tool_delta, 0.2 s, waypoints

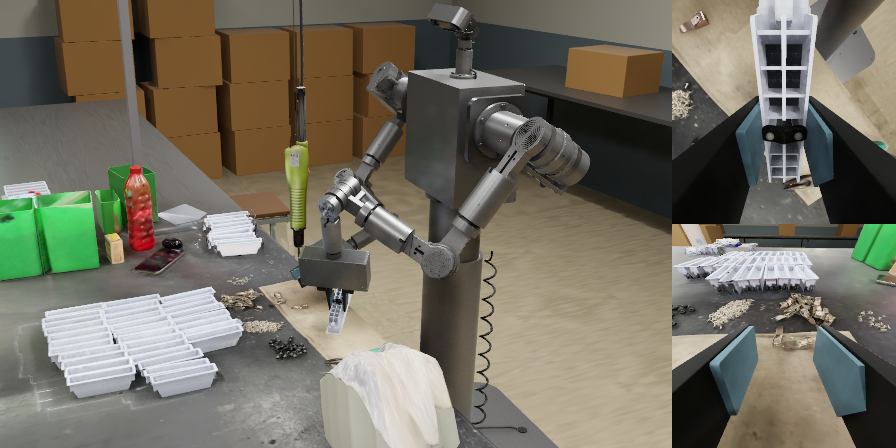R -92 806 1808, -84 42 -35, -39 -1 92, 42. L 5 778 1599, 7 94 33, 97 1 -23, 24. Camera 871, 0 34 94, 100 0 0

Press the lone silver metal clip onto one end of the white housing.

R500498499500500500499 L500500499499500500490
